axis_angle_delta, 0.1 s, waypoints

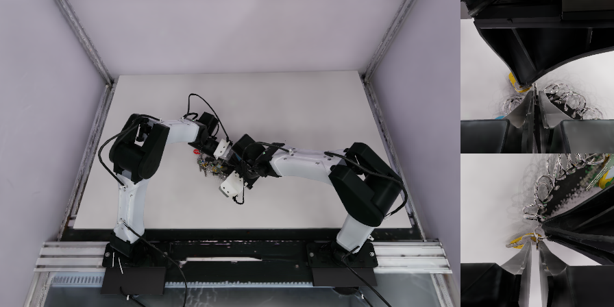R 281 -35 45, 22 33 -92, 60 70 39, 3. L 292 -9 41, -40 -87 -30, -86 47 -19, 2. Camera -115 -1 853, 49 3 -87, 0 -100 -3

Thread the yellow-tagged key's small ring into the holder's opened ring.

right position: -0.1 -0.4 -0.1; rotation: -0.07 0.84 -0.54 1.0; gripper: 0.0
left position: -0.1 -0.1 0.4; rotation: -0.46 0.87 -0.18 0.4; gripper: 0.0
